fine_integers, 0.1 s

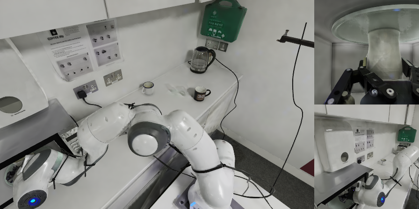R 658 549 116, 91 10 -40, -11 99 0, 68. Camera -16 332 770, 54 -51 -67, -70 -72 -1
65795,54943,11565,-1100,19760,714,6758

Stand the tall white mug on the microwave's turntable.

65795,54943,11565,-1100,19760,714,8740
